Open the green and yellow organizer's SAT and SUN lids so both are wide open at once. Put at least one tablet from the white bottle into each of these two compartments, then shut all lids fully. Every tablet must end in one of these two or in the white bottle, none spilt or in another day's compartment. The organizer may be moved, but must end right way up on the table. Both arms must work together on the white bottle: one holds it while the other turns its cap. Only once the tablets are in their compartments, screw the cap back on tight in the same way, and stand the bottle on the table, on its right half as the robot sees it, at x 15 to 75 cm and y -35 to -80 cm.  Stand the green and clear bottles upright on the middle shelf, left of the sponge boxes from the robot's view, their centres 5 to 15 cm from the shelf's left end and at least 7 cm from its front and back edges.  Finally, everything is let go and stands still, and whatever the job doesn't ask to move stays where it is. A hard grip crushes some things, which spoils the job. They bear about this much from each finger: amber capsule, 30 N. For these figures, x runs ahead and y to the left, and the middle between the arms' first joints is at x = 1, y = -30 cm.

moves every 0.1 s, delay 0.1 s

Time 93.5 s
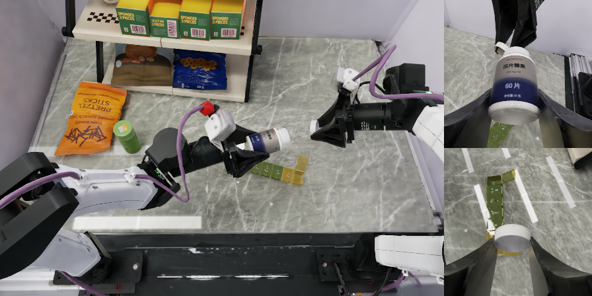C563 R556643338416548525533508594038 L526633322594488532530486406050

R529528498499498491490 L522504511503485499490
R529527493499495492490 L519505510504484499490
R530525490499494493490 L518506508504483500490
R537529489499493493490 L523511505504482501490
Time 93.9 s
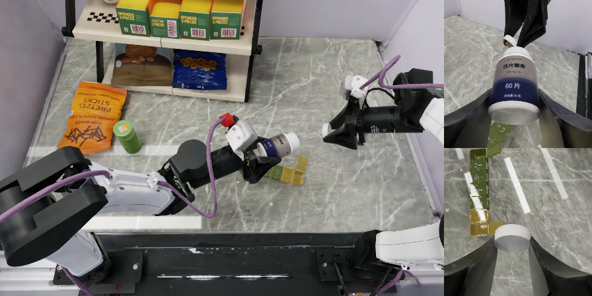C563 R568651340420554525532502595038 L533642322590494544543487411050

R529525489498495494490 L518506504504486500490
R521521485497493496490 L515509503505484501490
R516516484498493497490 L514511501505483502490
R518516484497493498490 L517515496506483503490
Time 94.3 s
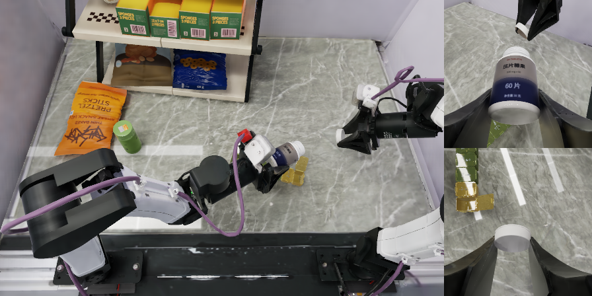C563 R576657338422557524528499596038 L539651320584501554554492416050

R513514485496495499490 L516521490505484506490
R505510486495496500490 L510521492506484506490
R498505488495497500490 L507518493506484506490
R497504489495498501490 L505512496505487504490
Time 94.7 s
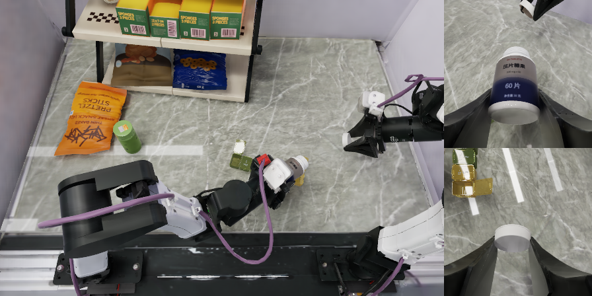C563 R579659337422558522525497597038 L542661315578508562562500421050

R497504490494499501490 L505509497504490504490
R497504490494499501490 L504506499503492504490
R497503491494499501490 L505506498502494504490
R497503493495500501490 L506509497501496506490
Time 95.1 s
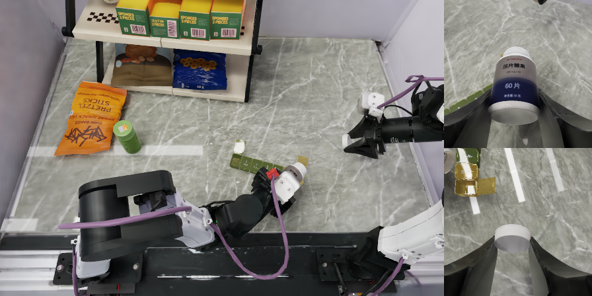C563 R579659336421559520524500597038 L542665313573512567567506426050

R498502496497500501490 L506510497500498506490
R499501498 L506509498499499506490
L505505499500499504490
L505506499500499505490
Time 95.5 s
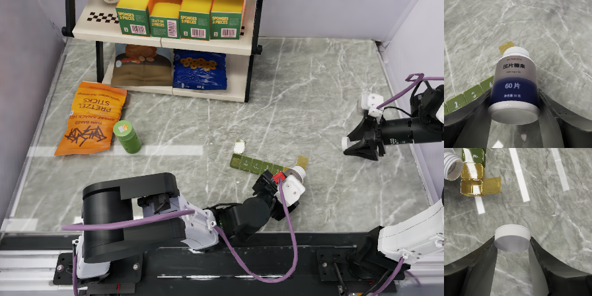C563 R579659335421559519524502597038 L543669312572518567567510426050

L506505498499500506490
L507504498500500505490
L508502499500500505490
L509498499500500503490
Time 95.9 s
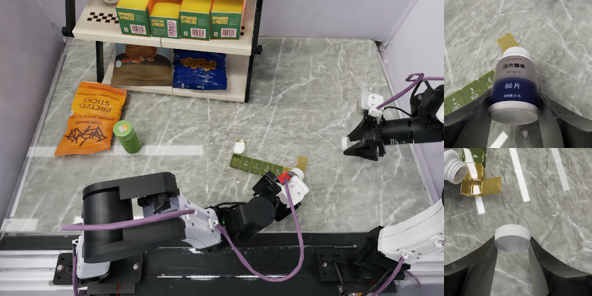C563 R579659335421559519524502597038 L543671312570523567566513426050

L508496499
L507495499
L506494498
L506493499
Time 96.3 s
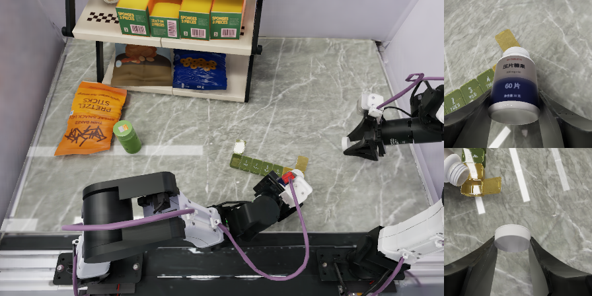C563 R579659335421559519524502597038 L543672312570526567566514426050

L507492499
L506492499
L504493500
L502496501
